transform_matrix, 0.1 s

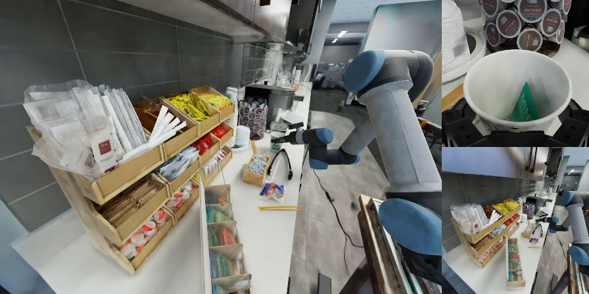R 554 -423 80, 77 -45 -45, -50 -86 -1, 79. Camera 418 536 504, 42 -77 -47, -87 -49 2
matrix: 0.390 -0.503 0.771 0.554 -0.233 -0.864 -0.446 -0.423 0.891 -0.006 -0.454 0.080; gripper: 0.079

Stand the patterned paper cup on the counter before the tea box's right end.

matrix: 0.391 -0.503 0.771 0.554 -0.233 -0.864 -0.446 -0.423 0.890 -0.006 -0.455 0.105
